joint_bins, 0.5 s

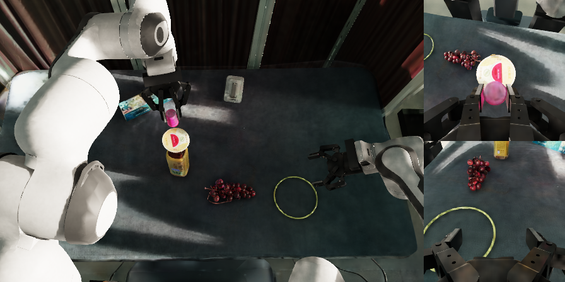R joints -103 81 70 -119 -31 111 -148, 438 -363 68, -5 83 -56, 100 5 0, 85. L joints -13 14 3 -98 -14 86 112, 493 86 303, -47 -15 -87, -25 97 -3, 28. Camera 21 -37 1142, 43 1 -90, 5 -100 1

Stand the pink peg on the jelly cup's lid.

128 128 128 128 128 128 128 254 128 128 128 128 128 128 127 43
